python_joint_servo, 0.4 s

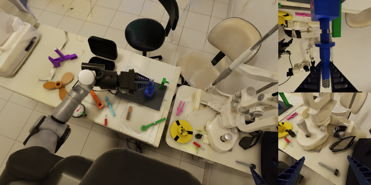R joints 65 -76 -35 -91 19 -50 -12, 231 -522 133, 70 38 -61, 48 -88 0, 103. L joints -22 32 -8 -94 104 58 -18, 432 31 167, 31 -92 -23, 95 31 2, 21. Camera 163 0 786, 32 10 -94, 31 -95 0
right.servo_j([1.135, -1.321, -0.614, -1.595, 0.327, -0.880, -0.207])
right.gripper.move(0.103)
left.servo_j([-0.390, 0.562, -0.139, -1.638, 1.818, 1.019, -0.318])
left.gripper.move(0.021)

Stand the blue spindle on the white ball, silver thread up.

left.servo_j([-0.385, 0.552, -0.142, -1.619, 1.822, 1.020, -0.297])
left.gripper.move(0.000)
